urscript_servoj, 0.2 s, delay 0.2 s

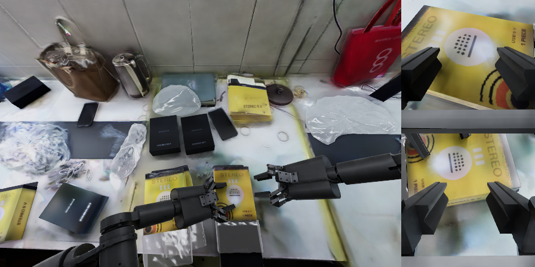R joints -71 54 87 -99 74 104 -61, 390 -272 107, 1 56 -83, 99 -12 -6, 43. L joints -95 -110 155 -86 -2 55 7, 362 -172 69, 25 -73 -63, -95 -32 0, 60. Camera 288 -99 635, 49 4 -87, 4 -100 -3
servoj([-1.2371, 0.9510, 1.5120, -1.7245, 1.2844, 1.8184, -1.0660]) # right
rq_move(113) # right
servoj([-1.6519, -1.9186, 2.7032, -1.4923, -0.0279, 0.9553, 0.1272]) # left
rq_move(59) # left

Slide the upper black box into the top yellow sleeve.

servoj([-1.1570, 0.9987, 1.3918, -1.7679, 1.3091, 1.8945, -0.7349]) # right
rq_move(108) # right
rq_move(58) # left
